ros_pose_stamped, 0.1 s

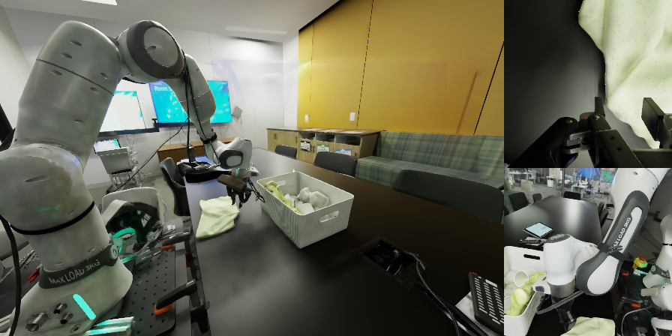R 463 280 82, -14 14 -98, -60 78 20, 41. Camera 266 -441 509, 36 88 -30, 92 -39 -6
pose: {position: {x: 0.4626, y: 0.2803, z: 0.0818}, orientation: {x: 0.321, y: -0.942, z: -0.091, w: 0.044}}
gripper: {position: 0.0406}

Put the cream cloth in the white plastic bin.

pose: {position: {x: 0.4578, y: 0.2855, z: 0.0349}, orientation: {x: 0.322, y: -0.942, z: -0.088, w: 0.034}}
